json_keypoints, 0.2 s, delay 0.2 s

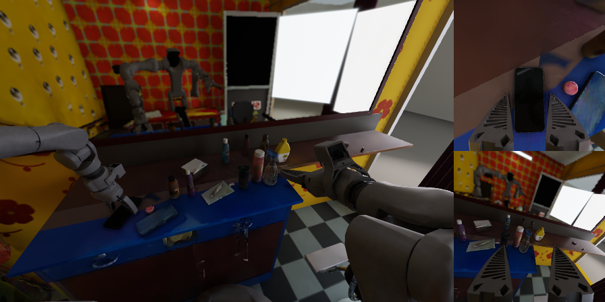R 327 -217 302, 92 3 -38, 15 -94 30, 119. L 392 481 19, 17 -4 -98, -18 -98 0, 101. Base. Camera -115 24 614, 86 0 -51, 0 -100 0
{"right": {"points": [216.4, -220.1, 347.4, 316.7, -151.1, 280.9, 337.8, -282.3, 322.5]}, "left": {"points": [371.5, 485.5, 137.3, 381.6, 421.5, 19.4, 403.3, 541.0, 19.0]}, "base": [0.0, 0.0, 0.000]}

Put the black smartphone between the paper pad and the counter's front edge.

{"right": {"points": [216.5, -220.3, 347.5, 316.8, -151.4, 280.9, 338.0, -282.5, 322.5]}, "left": {"points": [370.8, 484.8, 135.6, 384.2, 440.5, 17.6, 398.9, 520.7, 17.3]}, "base": [-0.1, 0.0, 0.000]}
